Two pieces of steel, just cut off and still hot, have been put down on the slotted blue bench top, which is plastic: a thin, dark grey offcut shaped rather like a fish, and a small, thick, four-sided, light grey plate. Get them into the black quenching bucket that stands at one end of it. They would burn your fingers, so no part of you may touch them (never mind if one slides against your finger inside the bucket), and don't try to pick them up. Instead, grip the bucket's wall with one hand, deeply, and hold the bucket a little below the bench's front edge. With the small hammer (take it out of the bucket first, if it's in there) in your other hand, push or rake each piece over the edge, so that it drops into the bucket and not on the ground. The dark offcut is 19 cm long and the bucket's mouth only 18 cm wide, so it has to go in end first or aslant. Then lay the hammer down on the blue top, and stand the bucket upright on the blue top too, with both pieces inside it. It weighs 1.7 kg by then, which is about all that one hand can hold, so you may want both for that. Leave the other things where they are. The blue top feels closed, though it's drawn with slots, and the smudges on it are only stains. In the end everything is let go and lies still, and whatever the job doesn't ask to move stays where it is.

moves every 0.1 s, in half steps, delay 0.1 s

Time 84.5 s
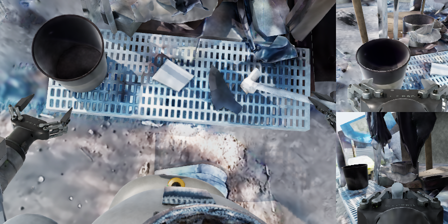C576 R598718315421511561562509578018e637648208 L429705309526556578594503467103e433674164

R553602452468492469490e500498498
R544602459473492475490e492524499
R538600464475494479490
R531600468478494480490
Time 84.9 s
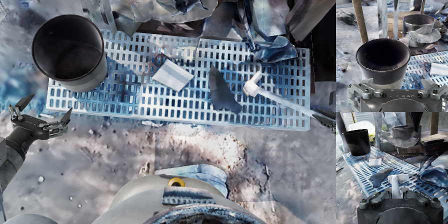C576 R608738307423539551559511580015e638647209 L429705309526556578594503467103e433674164

R527598475482494484489
R526598477484496486500e478554521
R528596477482496484500
R500500500500500500500
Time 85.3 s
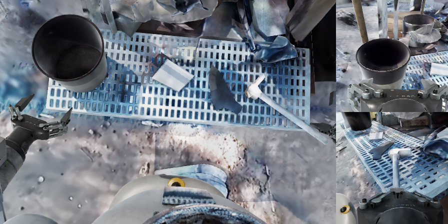C576 R612757303426554541555512582000e635655213 L429705309526556578594503467103e433674164

R500500500500500500500
R506524485493498495500
R502524486494500499500
R505510489
